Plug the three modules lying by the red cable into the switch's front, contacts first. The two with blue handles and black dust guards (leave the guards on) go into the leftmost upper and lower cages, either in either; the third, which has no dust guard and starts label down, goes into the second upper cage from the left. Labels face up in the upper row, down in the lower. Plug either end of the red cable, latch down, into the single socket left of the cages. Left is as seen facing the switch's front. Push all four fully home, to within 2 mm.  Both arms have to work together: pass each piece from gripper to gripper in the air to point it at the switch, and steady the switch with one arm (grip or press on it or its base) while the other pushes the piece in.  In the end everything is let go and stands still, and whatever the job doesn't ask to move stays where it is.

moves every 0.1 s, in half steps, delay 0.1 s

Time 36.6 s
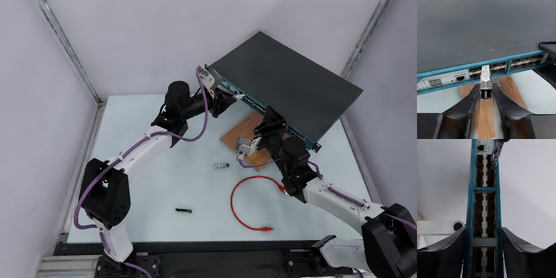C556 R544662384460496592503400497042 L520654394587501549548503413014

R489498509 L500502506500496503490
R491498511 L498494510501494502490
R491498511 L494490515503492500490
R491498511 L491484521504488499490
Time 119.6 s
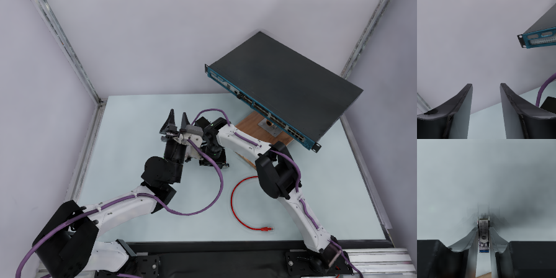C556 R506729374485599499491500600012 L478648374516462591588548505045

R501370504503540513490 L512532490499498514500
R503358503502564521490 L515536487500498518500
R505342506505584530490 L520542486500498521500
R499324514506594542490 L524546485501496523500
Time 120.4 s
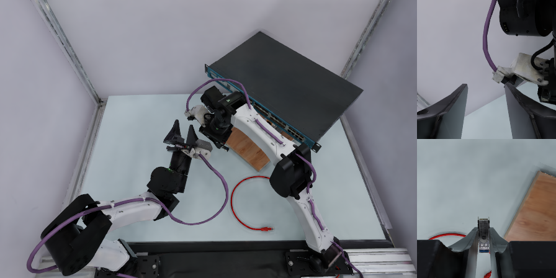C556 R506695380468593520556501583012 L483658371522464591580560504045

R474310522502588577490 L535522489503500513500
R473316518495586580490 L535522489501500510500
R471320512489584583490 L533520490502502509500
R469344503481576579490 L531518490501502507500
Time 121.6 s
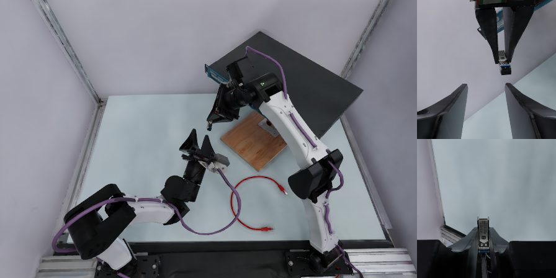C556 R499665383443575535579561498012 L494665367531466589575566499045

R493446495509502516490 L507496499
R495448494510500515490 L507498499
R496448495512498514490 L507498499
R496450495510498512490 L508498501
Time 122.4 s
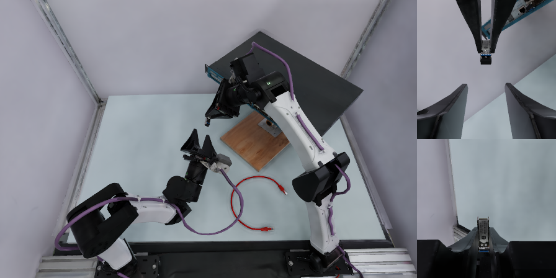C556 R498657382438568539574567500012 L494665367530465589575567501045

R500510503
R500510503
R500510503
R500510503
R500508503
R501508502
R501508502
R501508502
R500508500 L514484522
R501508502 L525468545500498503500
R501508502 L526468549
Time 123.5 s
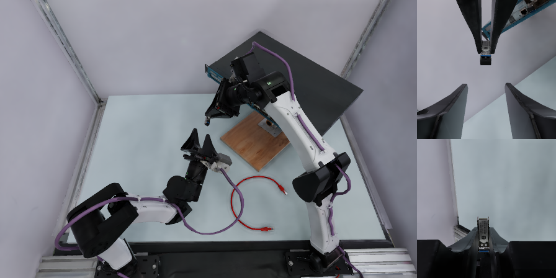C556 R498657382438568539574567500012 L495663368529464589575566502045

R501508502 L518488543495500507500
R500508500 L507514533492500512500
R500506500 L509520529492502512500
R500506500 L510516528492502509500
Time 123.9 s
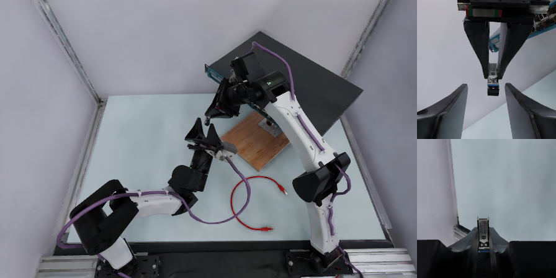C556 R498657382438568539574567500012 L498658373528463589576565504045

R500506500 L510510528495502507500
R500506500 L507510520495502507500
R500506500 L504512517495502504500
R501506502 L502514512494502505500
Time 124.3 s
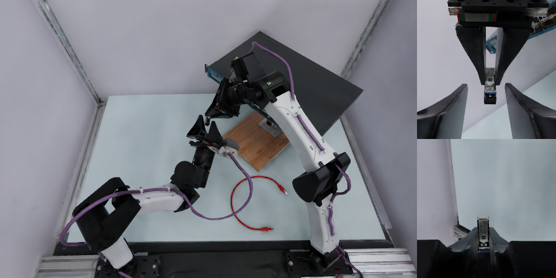C556 R498657382438568539574567500012 L499658375528463589575566503045

R500506503 L502512512495502504500
R500504500 L501512510495502504500
L501510510
L501510510
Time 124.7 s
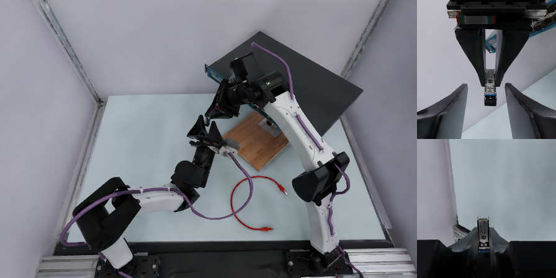C556 R498659382438569538574567500012 L499658376529464589574567503045

L501508507
L503504503
hold
hold
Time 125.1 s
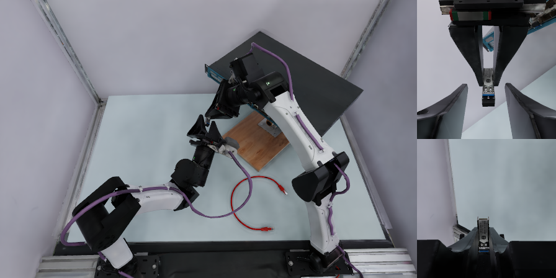C556 R498659382438569538574567500012 L499659377530466589574568501045

hold
hold
L499498498500500500460
L499498498500500500460
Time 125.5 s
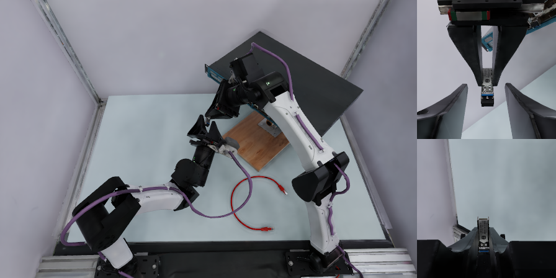C556 R498659382438569538575567500012 L499660377530466589574568501034

L499498498500500500466
L497498500502500499487
L497498500502500499487
L497498500502500499487
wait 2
R500498500500500500518
R500498500500500500518
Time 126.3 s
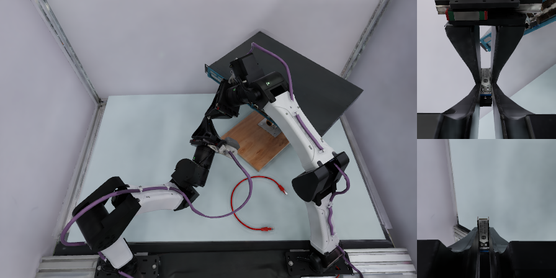C556 R498658382438569538574567499012 L500660377530466589574568501013

R500498500500500500517
hold
R498496501
R498496501
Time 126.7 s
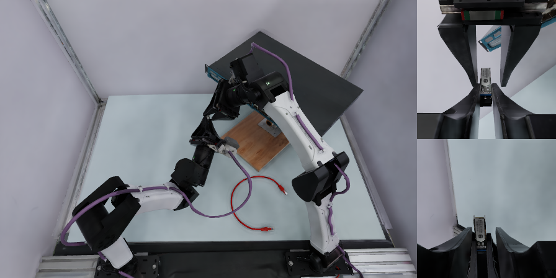C556 R499659382439569538575567499029 L499659377530466589574567501013

R498496501
R512482492
R525466484
R537458479512494495510 L498502504497506497490
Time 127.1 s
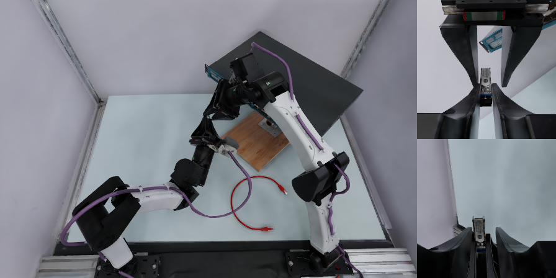C556 R499658382439569538575567499029 L499659377530465589574567501013

R546452477522488489510 L495500510495512494490
R543460479543476479540 L492498515491518489490
R537466485560468472536 L490498519488524486490
R533480498575460462527 L490494519483530483490
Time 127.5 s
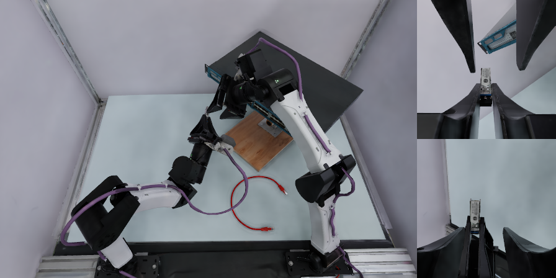C556 R504654380440569541578562508059 L498659379532465588577564497013

R523490512589456456500 L490492519478536480490
R512496524596454453500 L491494521472540479490
R509502529601456449500 L495496522468544477490
R513490534605458448500 L502494524462548477490
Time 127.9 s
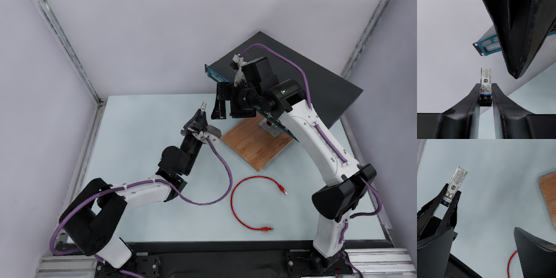C556 R509656378445565552583537542074 L494658384540468586581555482013

R515478537608462448500 L509490526458550478490
R518468537611466448500 L517480523456550479490
R517462535612468447500 L523478515456550482490
R517462530611472443500 L533486501453550485490
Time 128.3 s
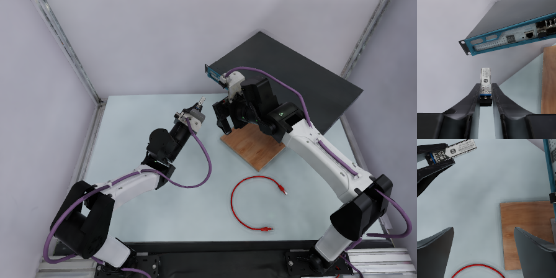C556 R514661380448551569573485566074 L493656390556478580580539455013

R518460527610476441500 L538494492453552488490
R521464519607482438500 L542500485453550490490
R525464511607488438500 L544504481455548493490
R534466500603494436500 L548510483456544495490
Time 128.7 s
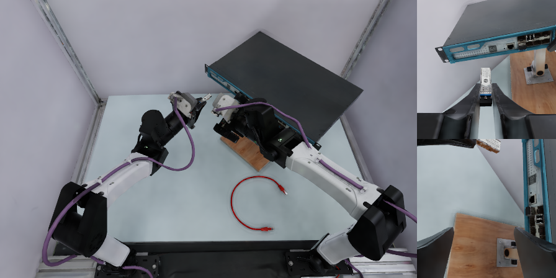C556 R517664382451533581551436558074 L497652390571487569570525432013

R539464490600498436500 L550520484458540496490
R549462487593502440500 L548524488460534500490
R555458485587504445500 L545522491465530498490
R562458490573506454500 L541514499472522500490
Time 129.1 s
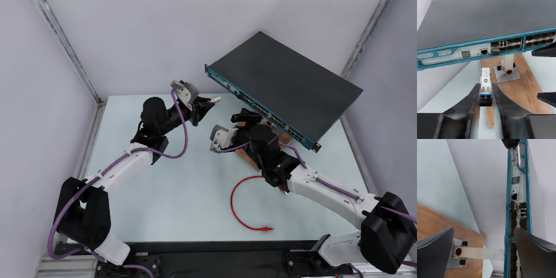C556 R524667380456516588522407528074 L504653389583495556556511418013

R567460496566508460500 L538510505477518501490
R567460508549508474500 L533508508483512501490
R564464517537506485500 L530506511487508500490
R537468510523500493500 L521504506491504502490
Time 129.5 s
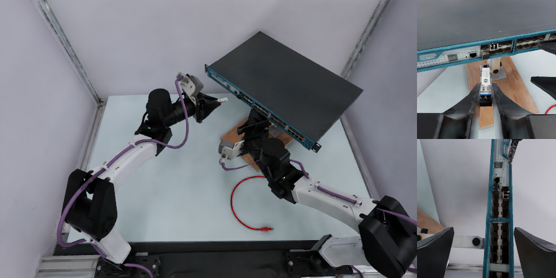C556 R534665382462503592504400505074 L508654391586499550550505414013

R514476498517496499500 L517502501493502501490
R498486488511494501500 L512498495
R491494486507492502500 L512496495
R494500487504494502500 L512496495
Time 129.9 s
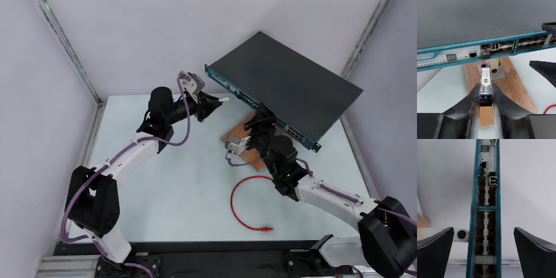C556 R537662384463499593503400500074 L508655391587499550550503414013

R494502487504494502500 L512496495
R495500488504494502500 L510496497
R494498492 L504500499
R495494497
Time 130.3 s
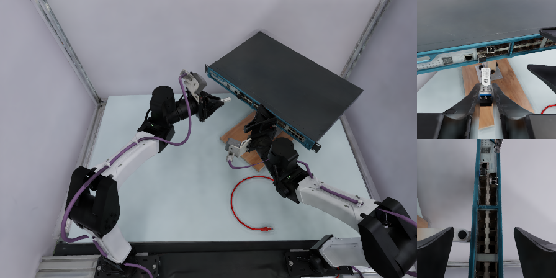C556 R537663382461497592503400498074 L510654390587500549549502413013

R496496498 L497504503
L498502504
hold
hold
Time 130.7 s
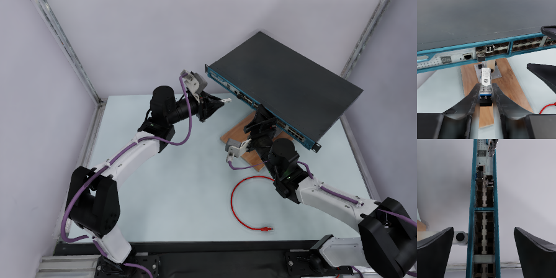C556 R536662382460496592504400497074 L510655390587501549549502413013

hold
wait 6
R512502511500500500495 L505498506
R518502519500500500495 L510498512
R520502520 L512498511
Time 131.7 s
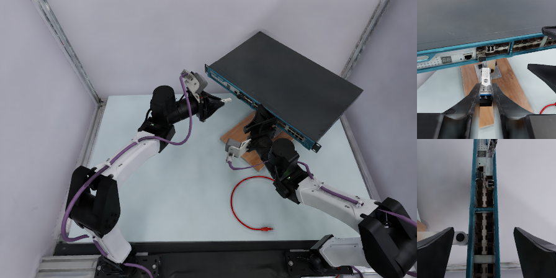C556 R536662382459496591504400497070 L510654391587500549549502413013

R522502523 L513502510
R518502521 L514504507
R517502523500498500500 L514502507
R514500522 L512502508
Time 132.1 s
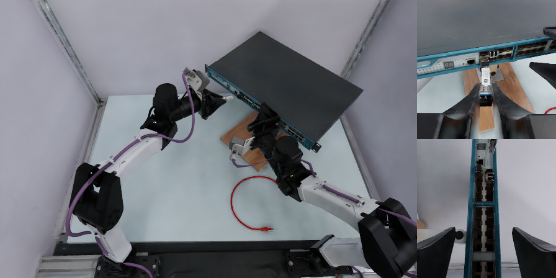C556 R539662384460496591504400497070 L512654393587500549549502413013

R510500521500498500465 L514502507
R503500516500498500465 L515502508
R500502513500498500474 L516504510
R500498513502500499493 L512506505
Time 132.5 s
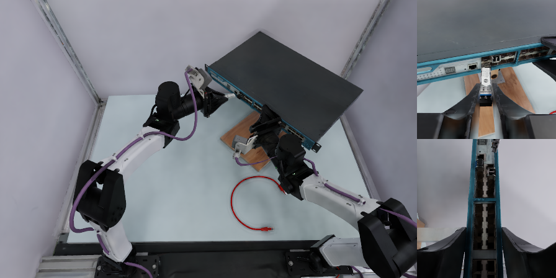C556 R541662385459496591504400498042 L514654395587499549549503413013

R499498511502500499493 L507508502
R499498511502500499493 L503508497
R499498511 L503504497
R499498511 L503504497
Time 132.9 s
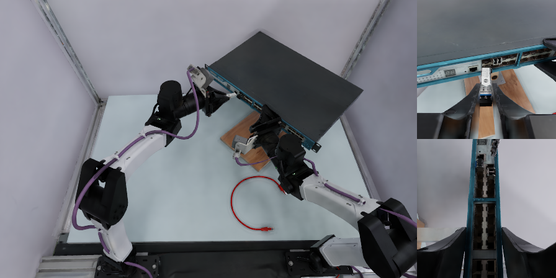C556 R541662385459496591504400498042 L515654396587500549549503413013

R499498511 L503504497
R499498511 L503502497
R499498511
R499498511
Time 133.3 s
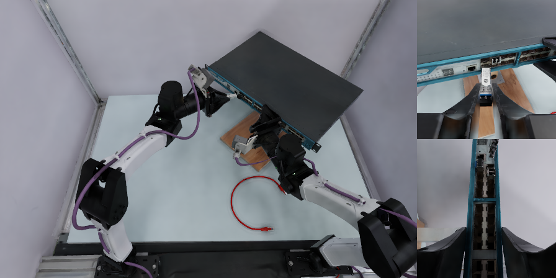C556 R541662385459496591504400498042 L515655395587501549549502413013

R499498511
R499498511
R499498511
R499498511
R499498511
R499498511 L500500500
R499498511 L501500502
R499498511 L503500500
R499498511 L504500502
R499498511 L504502502
R499498511 L503502503
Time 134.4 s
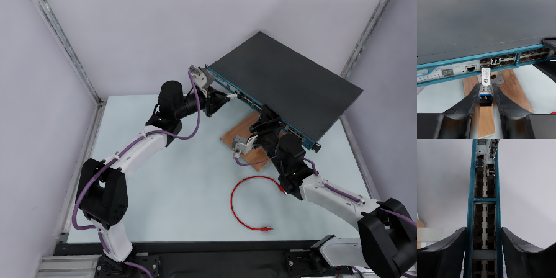C556 R541662385459496591504400498042 L515654395587501549549502413013

R499498511
R499498511
R499498511
R499498511
R499498511
R499498511
R499498511
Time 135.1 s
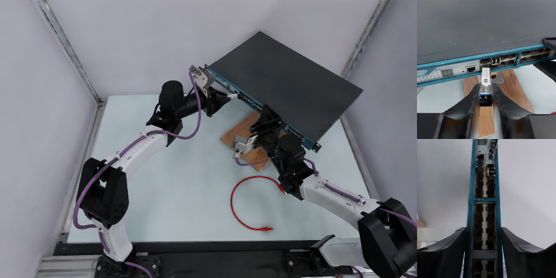C556 R541662385459496591504400498042 L516655396587501549549502413013

R499498511
R499498511
R499498511
R499498511
R499498511 L505498503
R499498511 L509498508
R499498511 L513500510
R499498511 L515502511
R499498511 L514504504
R499498511 L511504501
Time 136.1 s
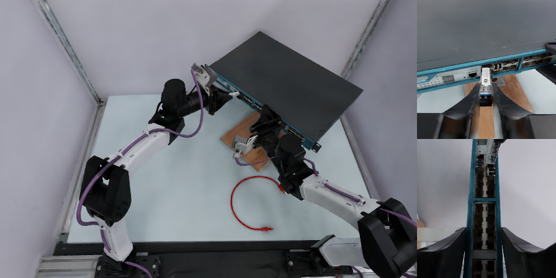C556 R541662385459496591504400498042 L518654398587500549549503413013

R499498511 L510506494
R499498511 L509506492
R499498511 L509506495
R499498511 L507504499
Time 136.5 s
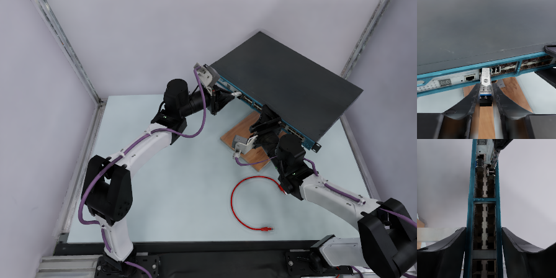C556 R541662385459496591504400498042 L519654397587500549549502413013

R499498511 L507504499
R499498511 L506504498
R499498511 L505496496502500499490
R499498511 L505490496503502497490
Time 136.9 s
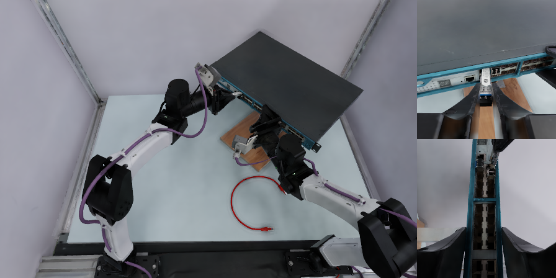C556 R541662385459496591504400498042 L519655398587500550550502413013

R499498511 L505486496506502495490
R499498511 L505482496509502492490
R499498511 L505484496514502488490
R499498511 L505486496519502482490
R499498511 L503490495522502476490
R499498511 L503490495526504472490
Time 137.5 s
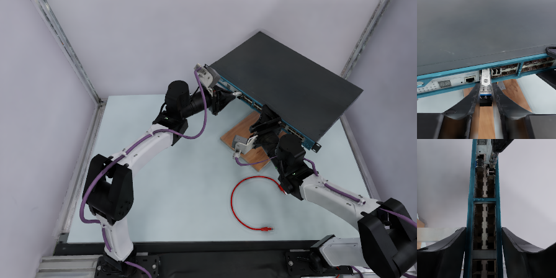C556 R541662385459496591504400498042 L520655398587495550550503413013

R499498511 L498492501527498470490
R499498511 L494490508525494468490
R499498511 L491492511522484471490
R499498511 L490492513518478475490
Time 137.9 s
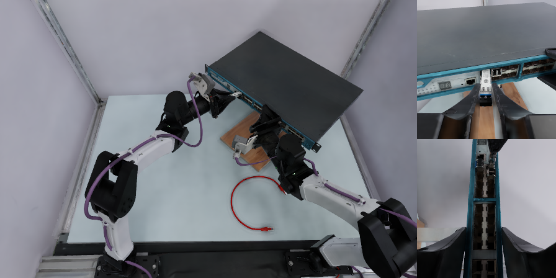C556 R541662385459496591504400498042 L519656398586483549550504414013

R499498511 L491494508512470480490
R499498511 L488494505507464486490
R499498511 L490496503504460489490
R499498511 L488498502500458494490
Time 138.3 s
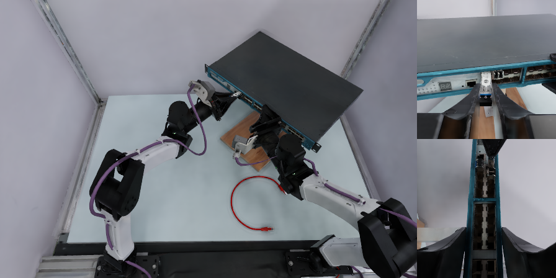C556 R541662385459496591504400498042 L520656398580474554557504418013

R499498511 L490500501499460496490
R499498511 L490502498499466498490
R499498511 L493502495500476500490
R499498511 L495502491500486503490
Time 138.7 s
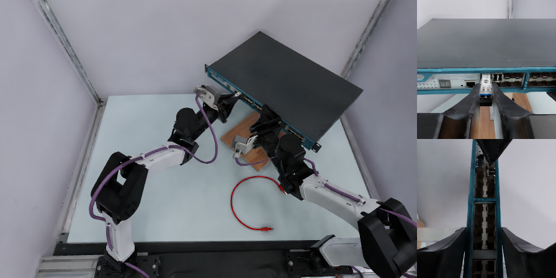C556 R541662385459496591504400498042 L522656398570472566569503428013

R499498511 L492502491500492503490
R499498511 L492502491
R499498511 L492502491
R499498511 L492502491
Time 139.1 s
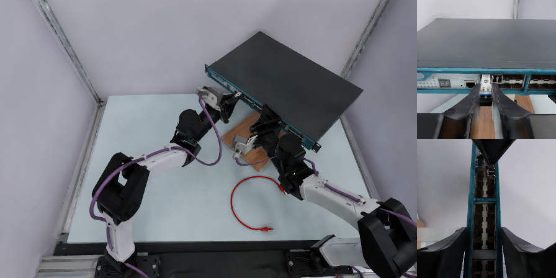C556 R541662385459496591504400498042 L523656398568472568571503430013

R499498511 L492502491
R499498511 L489502491
R499498511 L492502491
R499498511 L492502494
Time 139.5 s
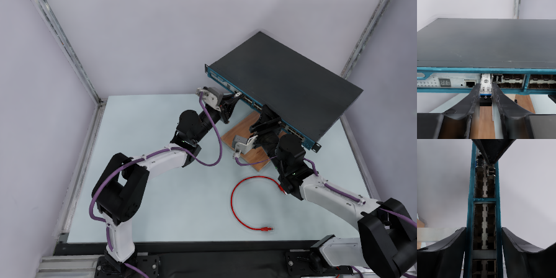C556 R541662385459496591504400498042 L522657398567472568572503430013

R499498511 L497502497
R499498511
R499498511
R499498511
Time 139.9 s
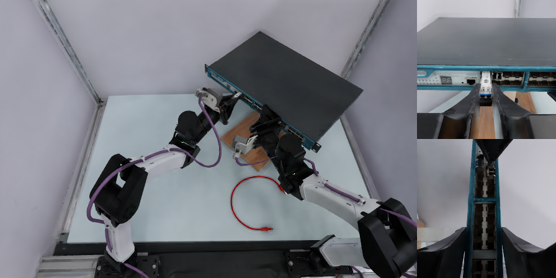C556 R541662385459496591504400498042 L521656397567472568572504431013

R499498511
R499498511
R499498511 L504502505505502496490
R499498511 L508500509509504492490
R499498511 L508500509512504492490
R499498511 L513500512510504494490
R499498511 L514498517508504494490
R499498511 L516496518505504496490
R499498511 L516496518505502496490
